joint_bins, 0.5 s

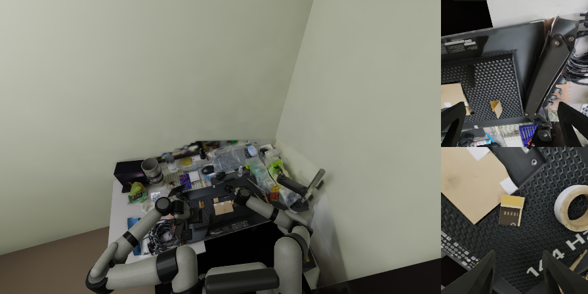R joints -30 32 -48 -116 -22 88 -59, 447 -88 118, 14 9 -99, 85 -52 7, 43. L joints -25 82 -23 -141 -25 -48 -81, 314 191 225, 4 0 -100, -2 100 0, 88. Camera -48 43 1222, 64 -4 -77, -8 -100 -2

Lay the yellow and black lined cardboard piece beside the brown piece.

131 114 143 152 191 125 190 109 128 128 128 128 128 128 128 249
